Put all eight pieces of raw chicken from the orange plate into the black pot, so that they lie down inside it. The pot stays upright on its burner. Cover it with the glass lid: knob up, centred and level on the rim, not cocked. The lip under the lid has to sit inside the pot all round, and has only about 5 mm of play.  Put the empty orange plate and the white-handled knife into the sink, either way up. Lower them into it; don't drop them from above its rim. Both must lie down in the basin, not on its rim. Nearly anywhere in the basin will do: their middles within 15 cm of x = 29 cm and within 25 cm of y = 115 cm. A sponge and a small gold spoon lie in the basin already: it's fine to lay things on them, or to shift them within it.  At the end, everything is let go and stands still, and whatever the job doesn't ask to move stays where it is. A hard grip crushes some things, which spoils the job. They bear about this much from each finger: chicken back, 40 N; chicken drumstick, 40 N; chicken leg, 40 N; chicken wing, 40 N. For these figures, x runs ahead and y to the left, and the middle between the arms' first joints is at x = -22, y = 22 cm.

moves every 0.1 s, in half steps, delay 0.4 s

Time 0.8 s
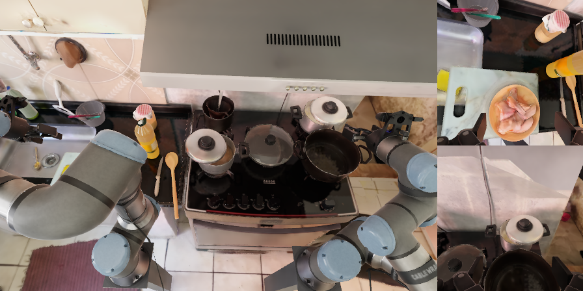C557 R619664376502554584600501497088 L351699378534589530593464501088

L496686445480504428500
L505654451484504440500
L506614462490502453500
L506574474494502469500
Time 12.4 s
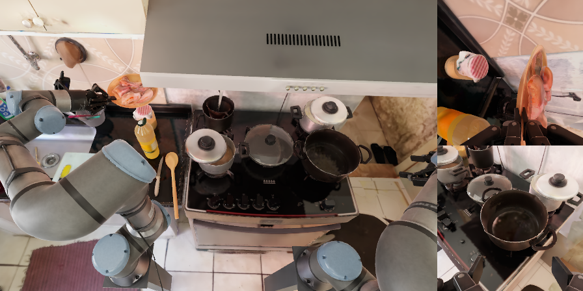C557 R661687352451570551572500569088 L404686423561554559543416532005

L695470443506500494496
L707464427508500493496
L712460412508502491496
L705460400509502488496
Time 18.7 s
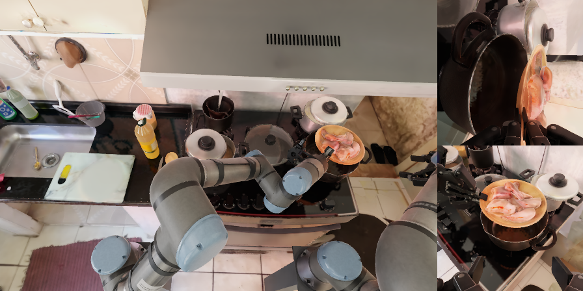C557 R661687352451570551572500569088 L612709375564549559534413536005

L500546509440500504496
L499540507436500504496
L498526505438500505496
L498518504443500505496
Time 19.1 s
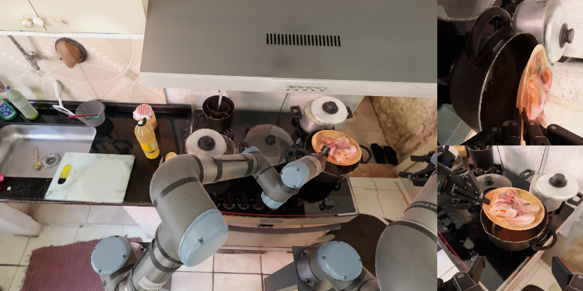C557 R661687352451570551572500569088 L612715376564556552533419548005

L497504499450500505496
L498496497455500505496
L498486492459500505496
L499480489464500505496
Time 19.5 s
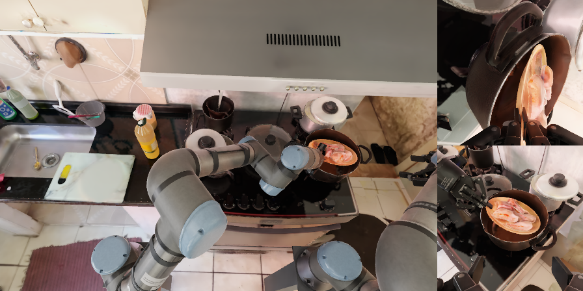C557 R661687352451570551572500569088 L612721377563569536534434567005

L498476488467498503496
L498474488470498503496
L498472488471498502496
L499472489473500501496
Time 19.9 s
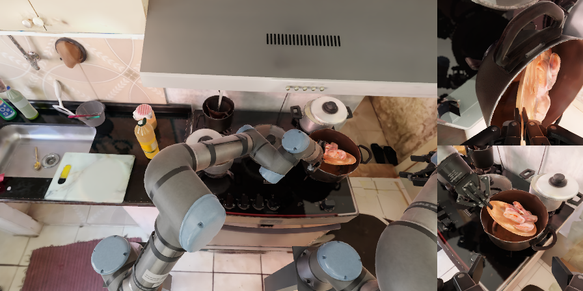C557 R661687352451570551572500569088 L612721377561576521536449579005

L497470490474500503496
L497470490476500502496
L497470490478500501496
L497470490480500502496
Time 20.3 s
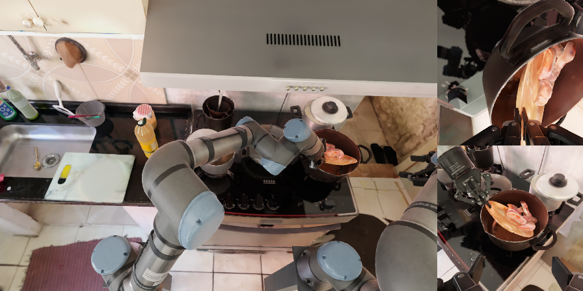C557 R661687352451570551572500569088 L612719375560579511536461585005

L499470489480500502496
L499468489482500501496
L498466488483500503496
L497464483485500502496
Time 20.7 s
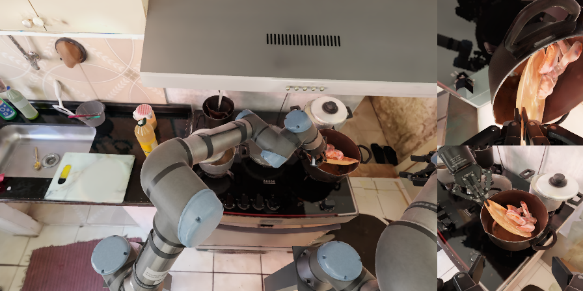C557 R661687352451570551572500569088 L612716374559581503536470588005

L495462480487500501496
L496458477489500501496
L496458472493500499496
L495460471
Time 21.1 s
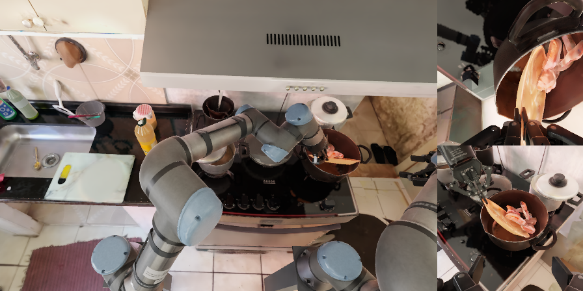C557 R661687352451570551572500569088 L612713373559581497536477590005

L496462468
L495462464502500499496
L494466462504500500496
L493468460507500501496
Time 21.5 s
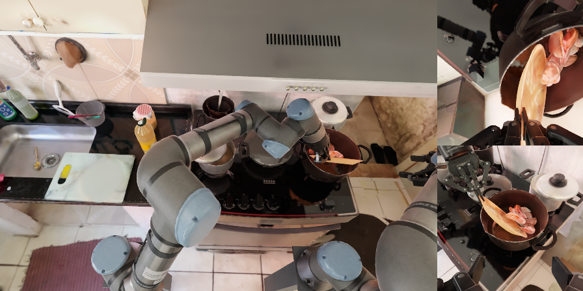C557 R661687352451570551572500569088 L611708371558581493536481591005

L494468462512500500496
L494468462515500498496
L495468466524500498496
L495468471533500497496
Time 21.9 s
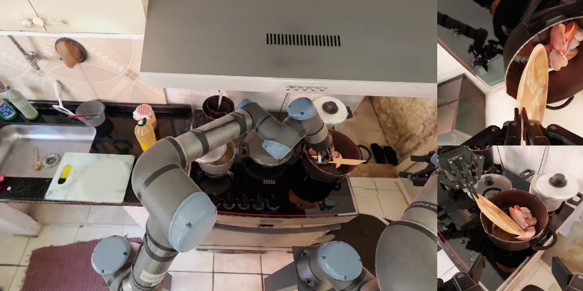C557 R661687352451570551572500569088 L611703367559581494536481591005

L497474486542500497496
L498478497548500496496
L498484505544500496496
L499488510536500495496
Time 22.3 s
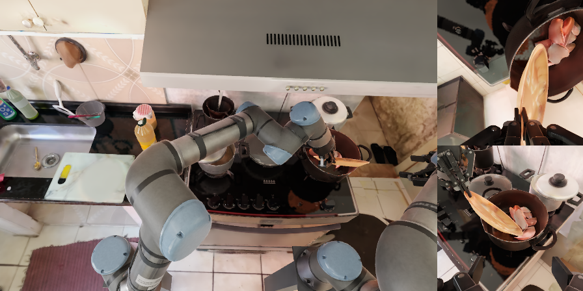C557 R661687352451570551572500569088 L611700363559581499536475590005

L500490512530500497496
L500492512524500498496
L500494512520500498496
L500496512518500499496
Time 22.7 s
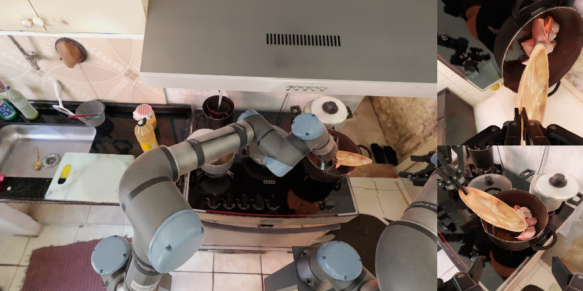C557 R661687352451570551572500569088 L611697362560578514535458584005

L500496512515500498496
L499498510513500499496
L498498508511500499496
L499500507509500500496
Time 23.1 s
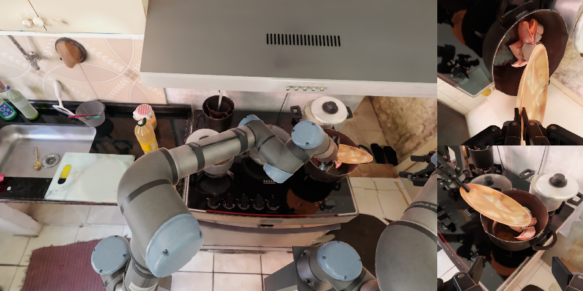C557 R661687352451570551572500569088 L611696364561576523535448578005

L499502507509500500496
L499502507507500501496
L499502507507500501496
L498504505507500501496
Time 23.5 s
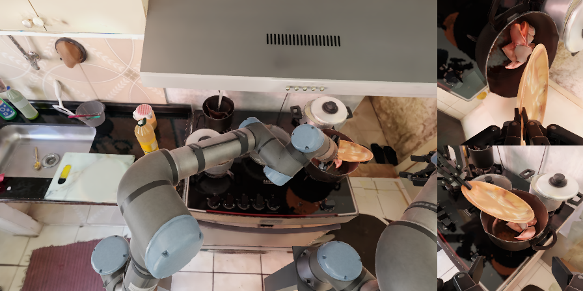C557 R661687352451570551572500569088 L611695365562574527534443575005

L498504505507500501496
L498504505507502501496
L499504507507502501496
L501504506507502501496
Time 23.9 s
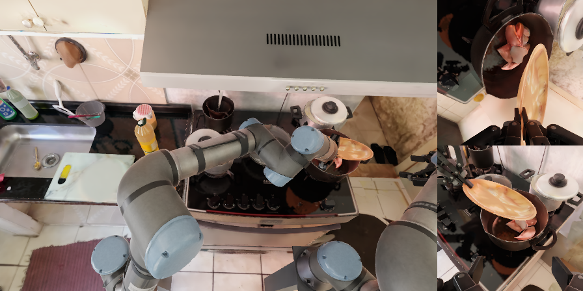C557 R661687352451570551572500569088 L611694366562572530534441573005

L501506506507500501496
L500506504
L499506503
L498506501
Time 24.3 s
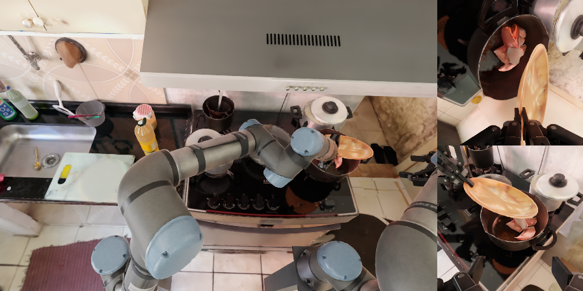C557 R661687352451570551572500569088 L611693367563571532534438571005

L499508498
L499508498
L499506498
hold
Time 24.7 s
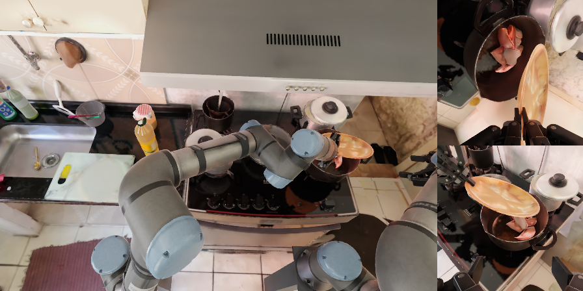C557 R661687352451570551572500569088 L611693368563570534534436569005

hold
hold
hold
hold
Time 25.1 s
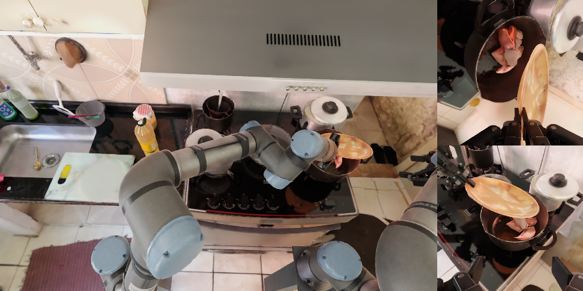C557 R661687352451570551572500569088 L611694368563570534534436569005

L495498507
L478496526498498501496
L452490557498496501496
L415484594498492501496
L376476630500488500496
L334472661500484500496
L292470684499480498496
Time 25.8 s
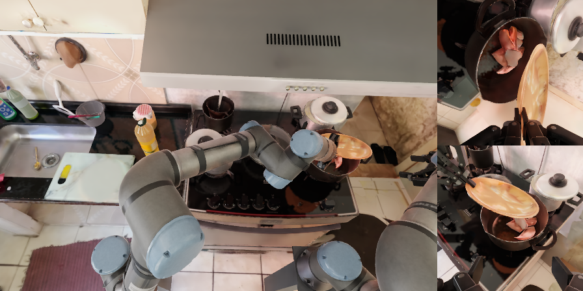C557 R661687352451570551572500569088 L610695369562571534534437569005

L328476648499482498496
L297474654499480498496
L265472658501478497496
L307478625502482499496
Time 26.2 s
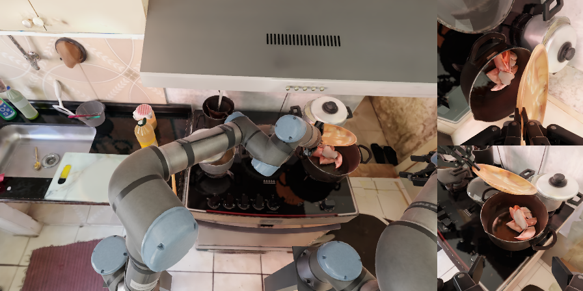C557 R661687352451570551572500569088 L597693383560571536531437571005

L265476633501478497496
L226476630501474497496
L274480600501478497496
L234478598502474496496
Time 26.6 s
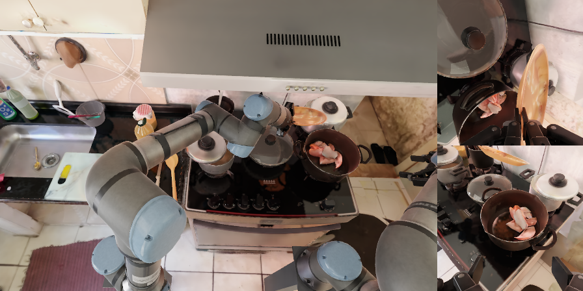C557 R661687352451570551572500569088 L573690403558571541525437574005

L303484566502482496496
L259484565502478496496
L217484557504472495496
L265488543504476495496
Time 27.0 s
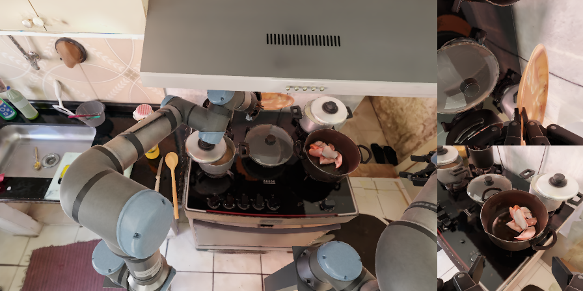C557 R661687352451570551572500569088 L544688418554570546517437576005

L230488531506472494496
L210492512509468495496
L267494503507474496496
L244496486509470495496
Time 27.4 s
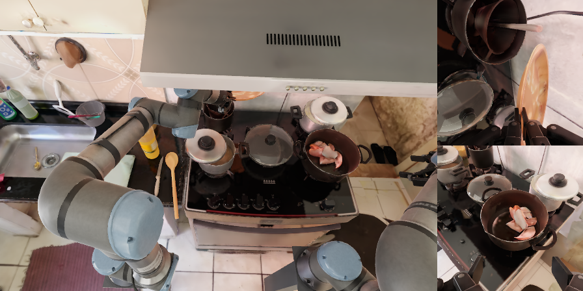C557 R661687352451570551572500569088 L515686427551569552509436577005

L236500468510468497496
L290500470508474498496
L277504456510470497496
L276508441512468498496
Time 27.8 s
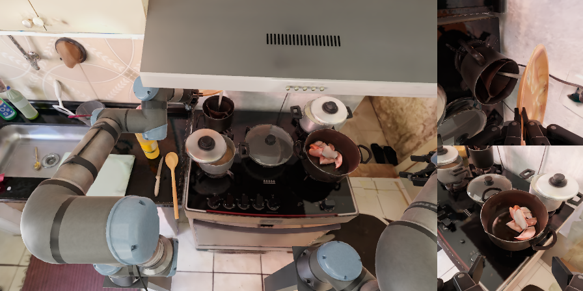C557 R661687352451570551572500569088 L483685430545567559498434575005

L265514426516464496496
L264518413519462496496
L278522405520460498496
L298524403519460501496
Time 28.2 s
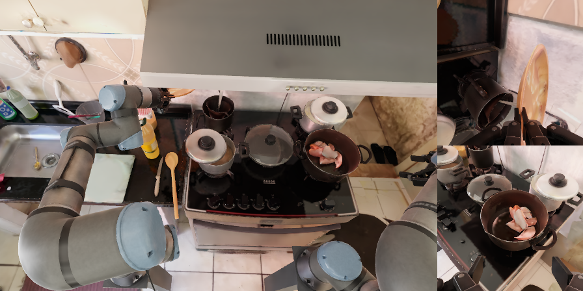C557 R661687352451570551572500569088 L455685426539564567488432572005

L321526406520462503496
L344526411518464504496
L367526419516468505496
L389524430515472506496
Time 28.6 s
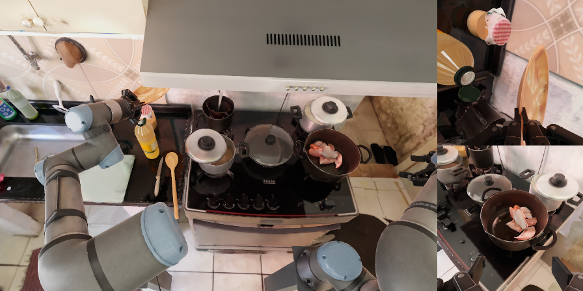C557 R661687352451570551572500569088 L426687417529558576477427565005

L411520440512476505496
L432516453509480504496
L451512466508486502496
L469508478505492502497
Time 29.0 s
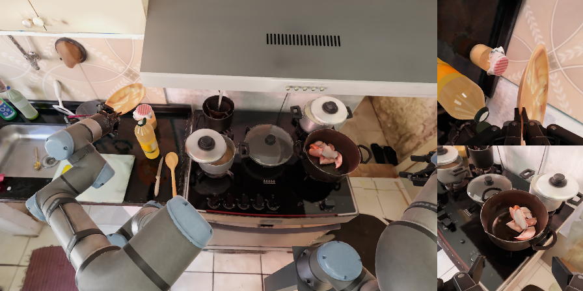C557 R661687352451570551572500569088 L406690406516552584468422555005

L481504488503496501497
L492502493
L496500498
hold
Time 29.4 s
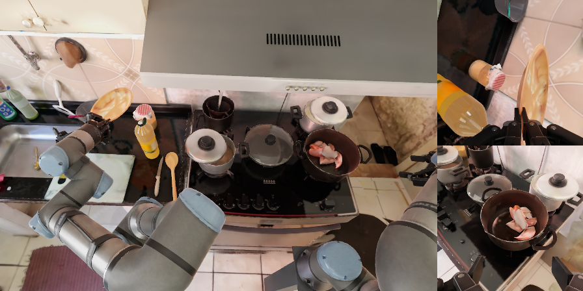C557 R661687352451570551572500569088 L397693400508549587465420548005

L493500499500498500497
L472502504496494500496
L441508510491488500497
L401514519486482499497
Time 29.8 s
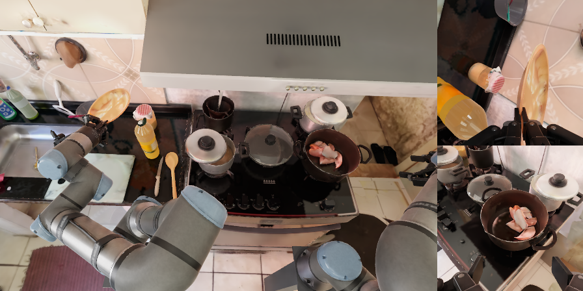C557 R661687352451570551572500569088 L396693399507548587465419547005

L360522529481474499496
L320534535476468498497
L282550541471460498496
L247570544467454498496
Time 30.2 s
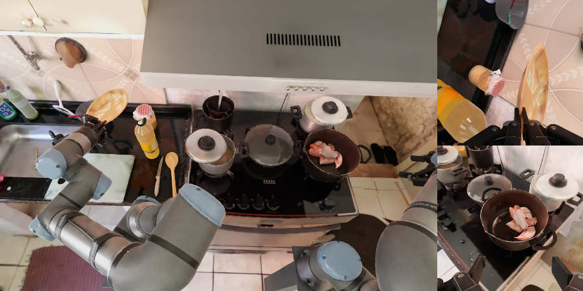C557 R661687352451570551572500569088 L393694399505550587463420548005

L297560535474464499496
L279578536472460500497
L260598535473454501497
L307582529478464501497
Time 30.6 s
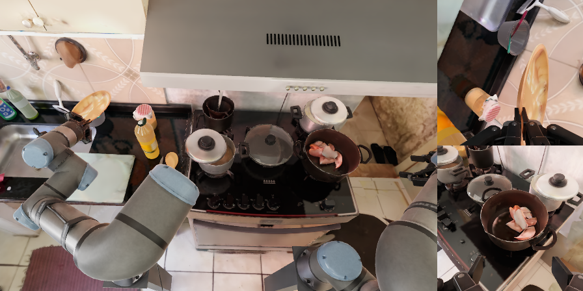C557 R661687352451570551572500569088 L373698403495558581456425550005

L284606528477456504497
L267630526477452504496
L314610520481462504497
L296634517480456505497
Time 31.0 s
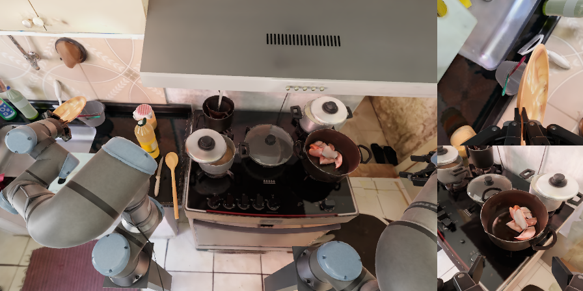C557 R661687352451570551572500569088 L346707407482567572447432551005

L291654512478452506497
L335626508484462504496
L328646505483458507497
L334658500484456509497
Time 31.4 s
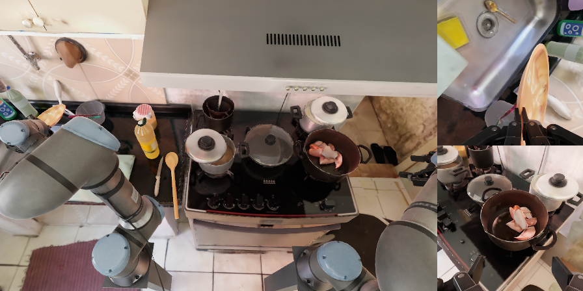C557 R661687352451570551572500569088 L320720410469573560439436547005

L336674494484454509497
L347676490485456511497
L369666487487460510497
L396640487489466509497
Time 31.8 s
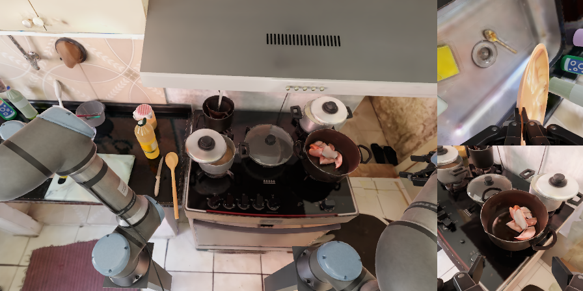C557 R661687352451570551572500569088 L298737411458577548432438540005

L425604490492474507497
L453568494496484505497
L473538497498490504497
L486520499
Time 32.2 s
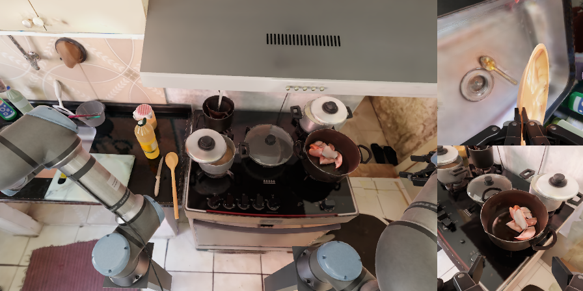C557 R661687352451570551572500569088 L279758410448578534428438532005

L494508501
L497504502
hold
hold
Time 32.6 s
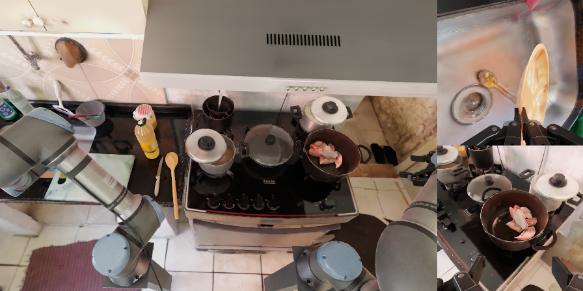C557 R661687352451570551572500569088 L273768409444578528427437527005

hold
hold
hold
hold
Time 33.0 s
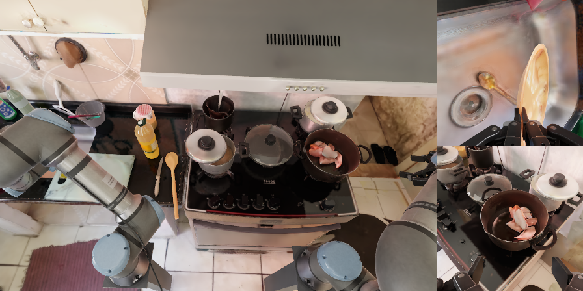C557 R661687352451570551572500569088 L272769409443578527427437527005

L500510500
L500520500
L500530500
L500536500
L500540500
L502542499
L502540499
L502538499
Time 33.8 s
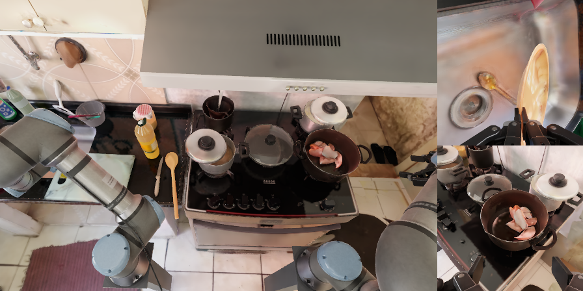C557 R661687352451570551572500569088 L272771409443577527427437527005

L500534500
L500530500
L500522500500500500540
L500514500500500500540
